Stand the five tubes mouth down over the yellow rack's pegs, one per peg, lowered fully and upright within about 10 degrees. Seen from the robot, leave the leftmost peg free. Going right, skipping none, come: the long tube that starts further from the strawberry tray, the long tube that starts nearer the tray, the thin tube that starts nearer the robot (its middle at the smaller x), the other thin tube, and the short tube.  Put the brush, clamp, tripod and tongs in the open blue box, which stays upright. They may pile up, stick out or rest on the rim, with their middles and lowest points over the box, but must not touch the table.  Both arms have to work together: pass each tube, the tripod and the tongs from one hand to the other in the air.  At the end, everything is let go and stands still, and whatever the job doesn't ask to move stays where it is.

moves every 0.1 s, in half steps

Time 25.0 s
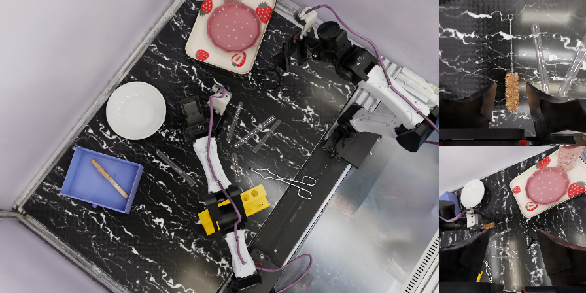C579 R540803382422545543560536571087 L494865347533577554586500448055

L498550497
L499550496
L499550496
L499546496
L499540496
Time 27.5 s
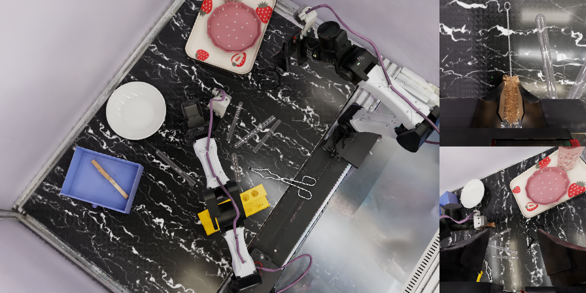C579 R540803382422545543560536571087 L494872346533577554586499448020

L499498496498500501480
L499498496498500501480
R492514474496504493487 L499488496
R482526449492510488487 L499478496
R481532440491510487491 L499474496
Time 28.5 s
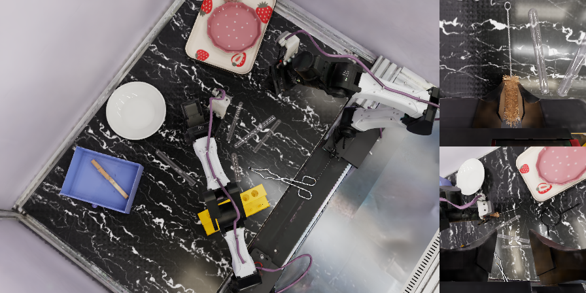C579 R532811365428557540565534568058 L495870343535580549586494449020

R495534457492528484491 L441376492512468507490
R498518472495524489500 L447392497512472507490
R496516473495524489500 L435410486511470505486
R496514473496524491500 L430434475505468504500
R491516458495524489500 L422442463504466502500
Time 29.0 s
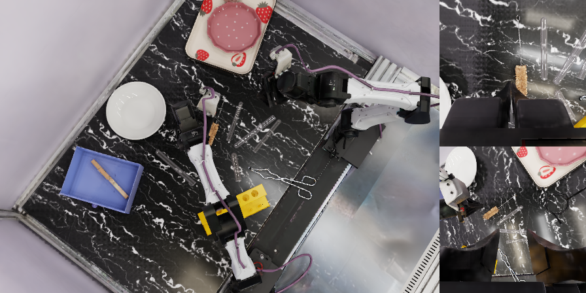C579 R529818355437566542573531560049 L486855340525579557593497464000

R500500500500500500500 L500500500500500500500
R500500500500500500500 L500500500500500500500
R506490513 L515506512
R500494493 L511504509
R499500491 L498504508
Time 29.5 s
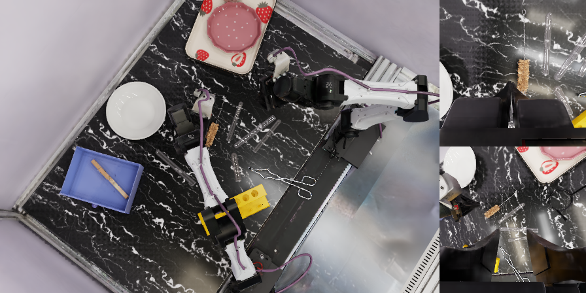C579 R529819353438567542574532559049 L484854338523579557594496467000

L496504508
L496504508
L513502505495502503528
L528500503490502507528
L536498500487504509524
L538494503488504511500
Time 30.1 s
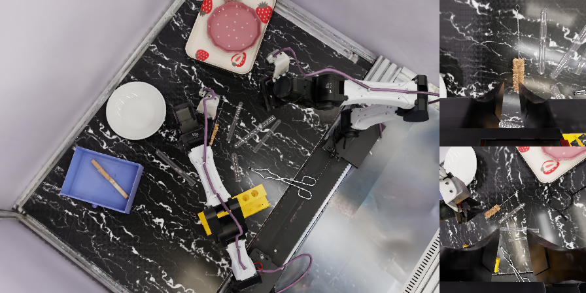C579 R529819353438566542574532559049 L488855337523582552594496465027

L527496504490502510528
L512500504491498508528
L505506504493496507521
L505508504494496509500
L509510506494498509500
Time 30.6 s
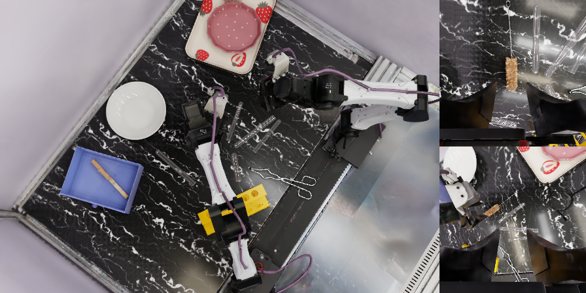C579 R529819353438567542574531560049 L492855336521586547593497464055

L512510507493500507500
L509508506495498506500
L502506506
L497500509
L495496511
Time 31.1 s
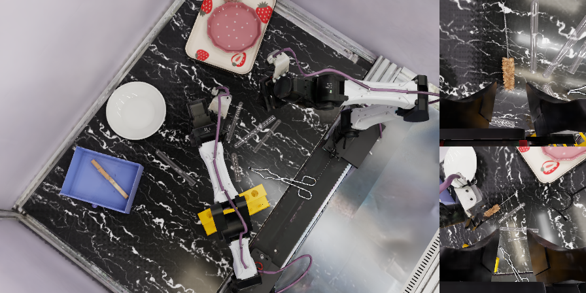C579 R529819353438566542574531560049 L494857336519587544593498464055

L495496511
L498496511
L498496511
L498498508
L501498504
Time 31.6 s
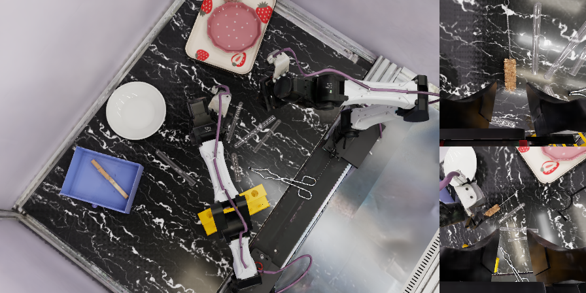C579 R529819353438566542574531560049 L493857337518588545594499465055

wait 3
L499516503
L496532505
L495548506
L492560506
L494554502
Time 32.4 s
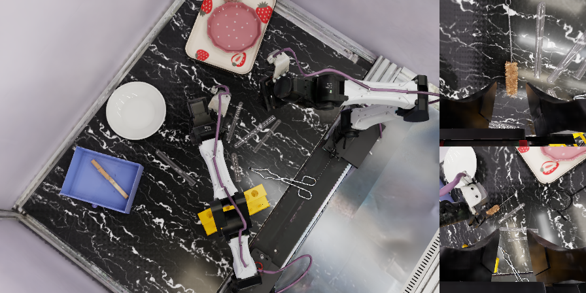C579 R529819353438566542574531560049 L493861338517588545594499465055

L496552498
L496544498
L496542498
L496534498
L496534498
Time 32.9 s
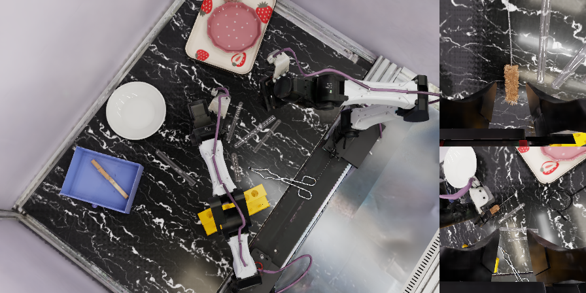C579 R529819353438566542574531560049 L493866338517588545594500465055

L497534495
L498536494
L499534491
L498534494
L500534493
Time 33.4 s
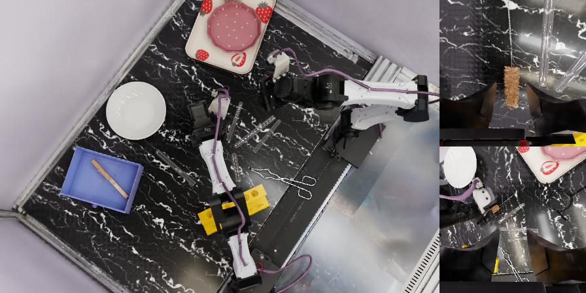C579 R529819353438566542574531560049 L493869338517587545594500465055

L498528494
L499526491
L499522491
L499520491
L499518491
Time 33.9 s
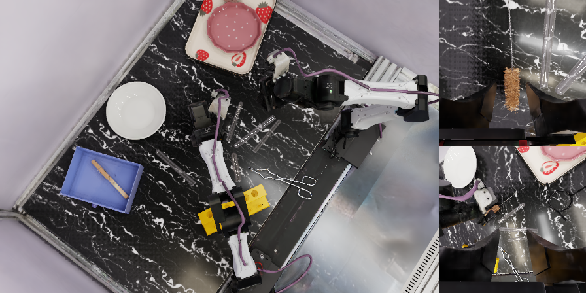C579 R529819353438566542574531560049 L493870338517587546594500465055

L499518491
L499516491
L498508497
hold
hold
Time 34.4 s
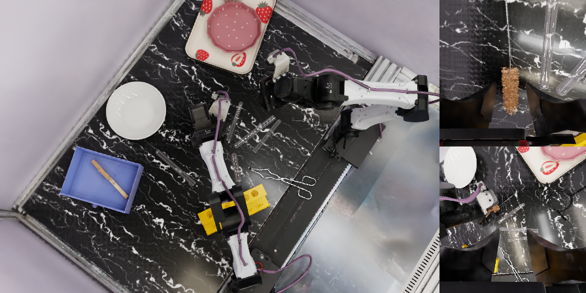C579 R529819353438566542574531560049 L493873337517588545594499465055

hold
hold
hold
L502500499501500497460
L502500499501500497460
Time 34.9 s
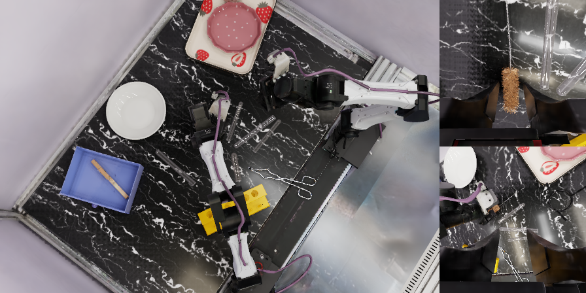C579 R529819353438566542574531560049 L493873337517588545594500465033

L502500499501500497460
L502500499501500497480
L502500499499500498481
L502500499499500498481
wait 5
R494478485497504495500 L500488500
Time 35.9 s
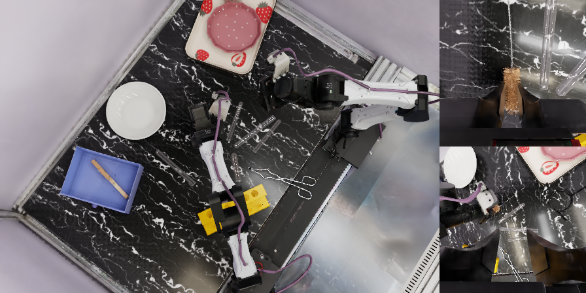C579 R529819353438566542574531560049 L493873338518587545594499465020

R491456470493508490500 L500476500
R482456445492512484500 L500452500
R478468432492518484500 L498428501
R491500436491520480500 L483406497503490501490
R500520447493522478500 L471394489504478502490
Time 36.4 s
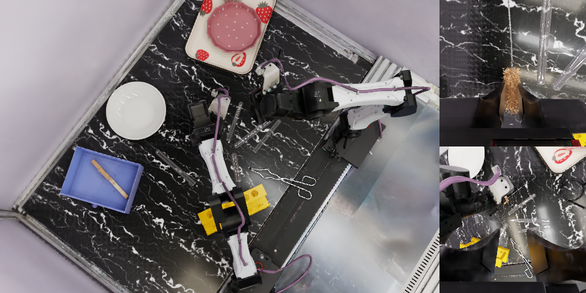C579 R523814340444573539577528558049 L493868337518588543594497466019

R502520460493524483500 L460386476504468502490
R501518463495522486500 L444376471505462504490
R497518461495520489500 L432368471509460506490
R496518462495520489500 L425370468510460508490
R498512475496516491500 L443398473508468509490
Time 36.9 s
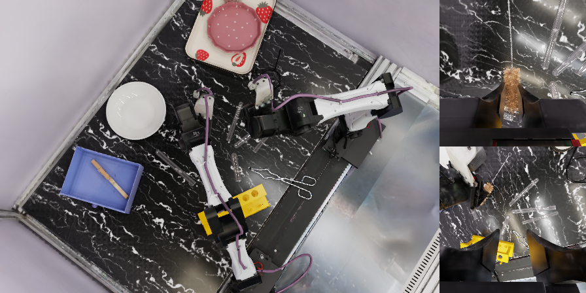C579 R521819330453579540583524550049 L483856332511588546599495485019

R496514476496516491500 L443408469506468508490
R496518476498516489500 L441414467506468508490
R494522466497516488500 L428408462506464508490
R496520473498512489500 L441412470507470510490
R498524475498512489500 L432408467508468512490
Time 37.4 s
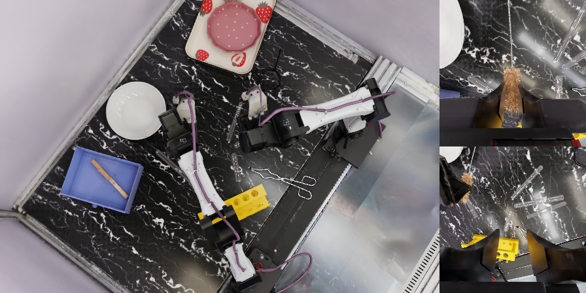C579 R519823324459582540587521546049 L473850326504589545600495501019

R499524477498514489500 L432410464508468512490
R495526467497514488500 L425410457507464510490
R498524472498512489500 L440418466507472510490
R501528473497512488500 L433420461507468510490
R503528472494512487500 L432422457505468511490
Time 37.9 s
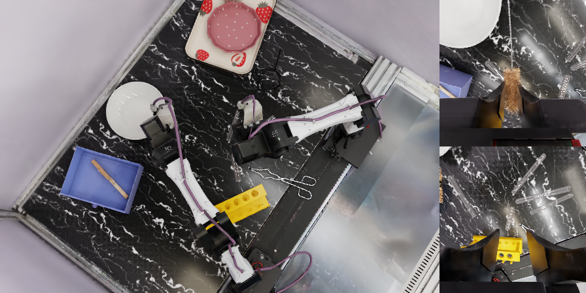C579 R517829319465584541590518540049 L460844320496589545598495519019

R498532465493512486500 L424422452505464511490
R500528471494510487500 L439426464506472513490
R503534469493510486500 L433434458506470513490
R505534468493512486500 L431440455505468511490
R501538463490512485500 L420440450505464511490
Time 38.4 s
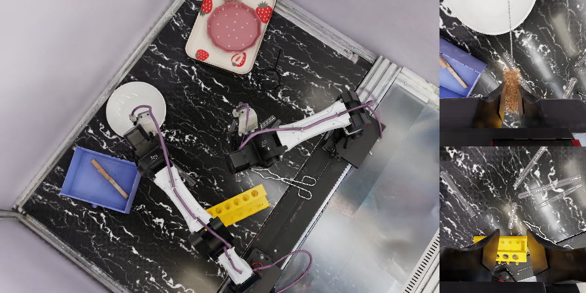C579 R514835313470586541592515536049 L448840312487589543593496536019

R503532469493510486500 L435440462505470511490
R507536471492510484500 L429450459502468511490
R507536471492512484500 L430466458501468509490
R504540466492512484500 L423476453500466507490
R508534473493510486500 L438486462497472507490
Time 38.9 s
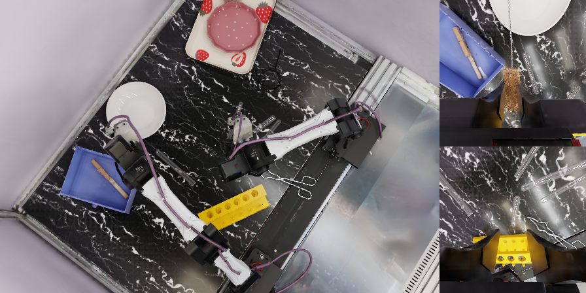C579 R512843308476589539594512531049 L435834305477587543586497551019

R509536474494510485500 L432498457496468505490
R509532477493510486500 L429500456496468505490
R508538476492510484500 L420502453497464507490
R508532480493508486500 L435496464498470508490
R509532482493508486500 L438502462497470507490
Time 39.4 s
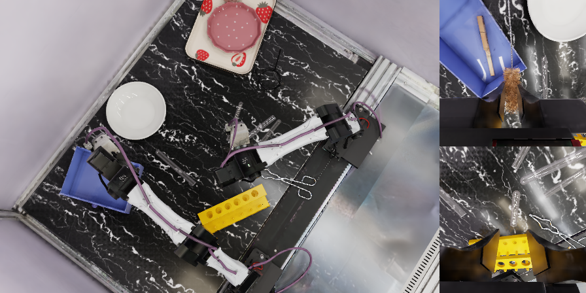C579 R512850305482591538596507528049 L423838297472589536575497566019

R507524481494508487500 L444502471498472508490
R505524482493508490500 L445504477501474509490
R505524482493508490500 L450504480501476509490
R510518486495506489500 L454496485501480512490
R509518489495506489500 L459498489501482512490
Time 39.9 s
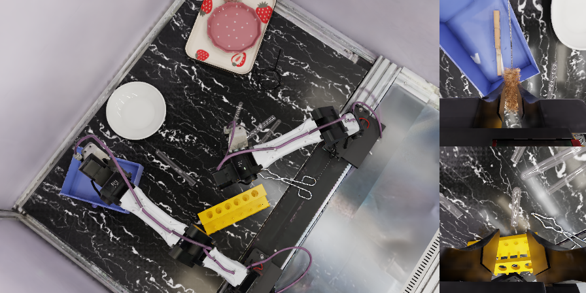C579 R511853303486592536597505525049 L417842292469589532567497574019

R510516490496506491500 L465502495501484512490
R509516492496506491500 L469502497501486512490
R509514492496506491500 L471504496501486512490
R509516492496506491500 L473512492500486510490
R509518492496506491500 L476514490498484508490
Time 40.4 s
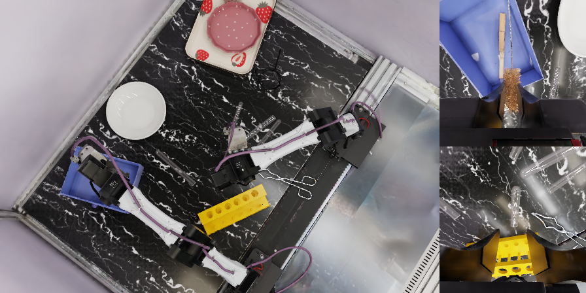C579 R511856302487593536597504524049 L415844292466589531564497577019

R509516492496506491500 L474510491498486508490
R508512494496506491500 L477502494500488510490
R509510496496504491500 L478498496500490510490
R509508496497504492500 L482498495498492508490
R509506496497504492500 L484496494498492508490
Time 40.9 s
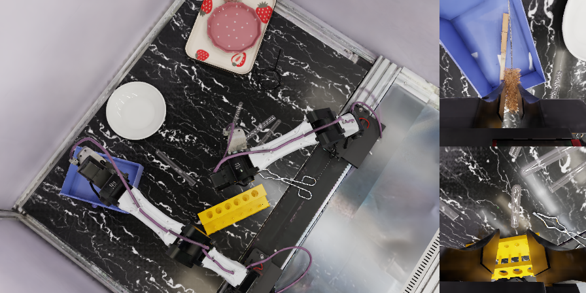C579 R511857302488593535597504523049 L414846292465589530561497579019

R511504498497504492500 L484496494498492508490
R512504499497504492500 L484496494498494508490
R512504499499504491500 L487494495497494507490
R510502500500502493500 L491492497499496506490
R508500504 L494492499
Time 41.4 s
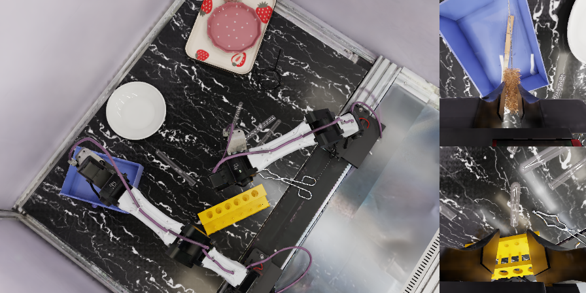C579 R511858301491594534598502522049 L412846291462588528559500581019

R508498504 L496492501
R505496504 L498494501
R502496503 L501494502
R499496503 L501494502
R497498502 L501494502
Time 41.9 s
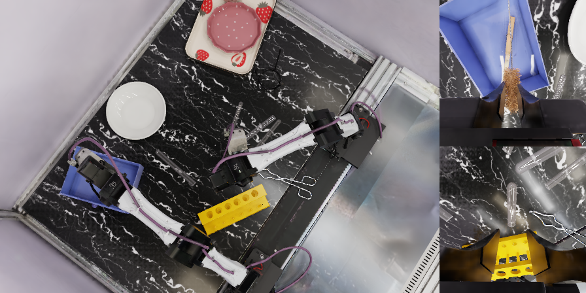C579 R513858301493594534598500522049 L411846291461588528559500581019

R496498501 L501494502
R497498499 L500494500
R497496499 L500494500
R497498499 L500494500
R497498499 L500494500
L500496500
L500496500
R495512503499502503500 L493516500
R493526507499506503500 L486536497
R491542511499508503500 L486560497
R494552516501508502500 L491582497
R497548514500508500500 L496574498
R497546509 L496562505
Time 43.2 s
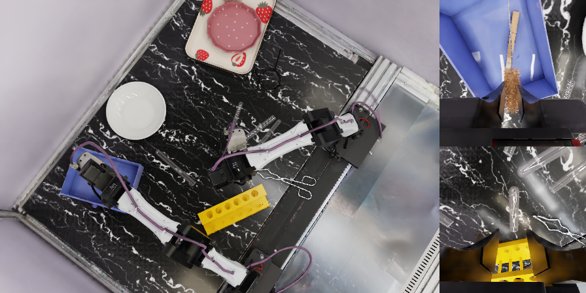C579 R511861302492594534598502519049 L411854289462588527558500582019

R499544506 L493554507
R502546503 L496556505
R506548505 L499556503
R506542505 L501546502
R508542504 L499540503
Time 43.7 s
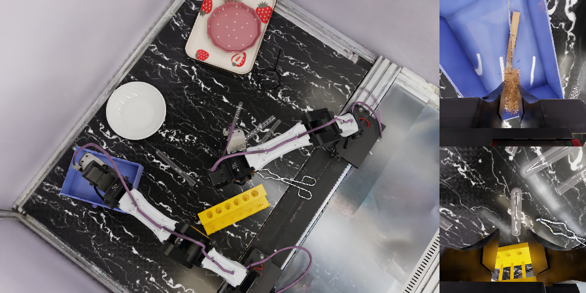C579 R510865302490594533598504519049 L410860290460587528558500582019

R508540504 L501542502
R509544506 L504546499
R509542506 L506548498
R510544508 L508550497497504495490
R509542506 L506550498497504495490
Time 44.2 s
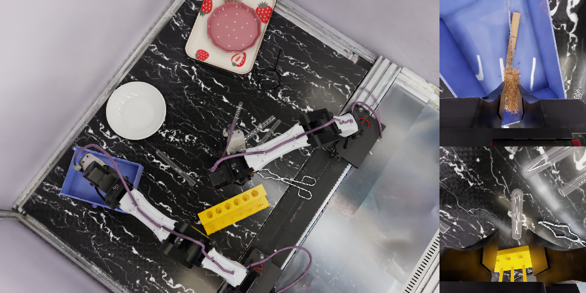C579 R510868302490594533598504519049 L409861290459586529558500582019

R512538507 L506544498497504495490
R509532506 L508544497497504495490
R512530507 L508542497496504493490
R510528508 L509544496496504493490
R512526507504502495500 L509540496496504493490
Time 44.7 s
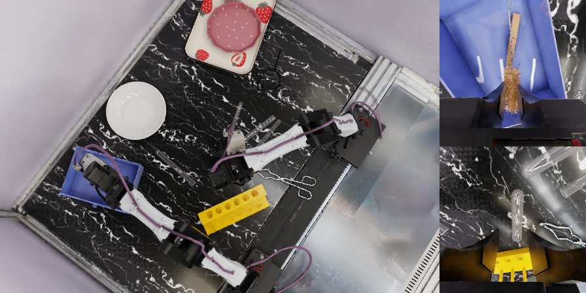C579 R510869302490594533598504519049 L409862291458586529558500582019

R512526507503502493500 L509540496496502493490
R512524507504502495500 L509536496496502493490
R506516505 L508528497497502495490
R502506503 L504512499
hold
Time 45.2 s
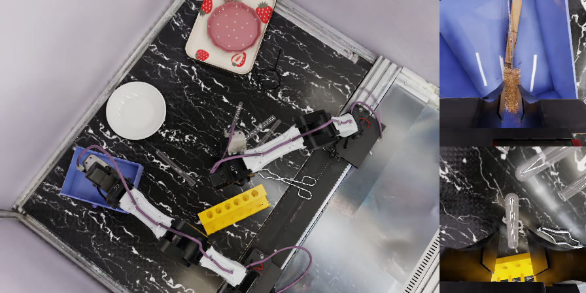C579 R512873303493594534598501518049 L410868290461588527559501581019

R497496499 L498492504
R497496499 L499492503
R498496501 L499492503
R498496501 L501492502
R497496499 L501492502
R498496501 L501494502
R498496501 L501494502
R498496501 L500494500
R498496501 L500494500
R498496501500500500460 L500494500500500500529
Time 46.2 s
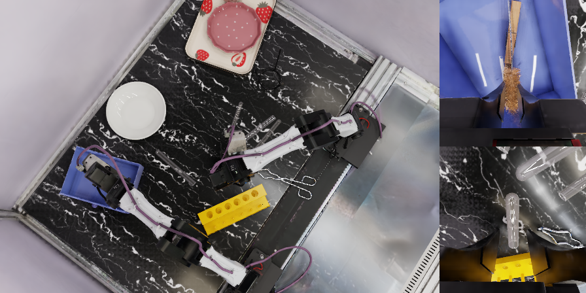C579 R512873303493594534598501517044 L410868290461588528559501581020

R498496501500500500460 L501494502500500500529
R497496499498500501472 L500494500500500500527
R498496501500500500491 L500494500
R498496501500500500491 L500494500
R497496499498500501491 L500494500
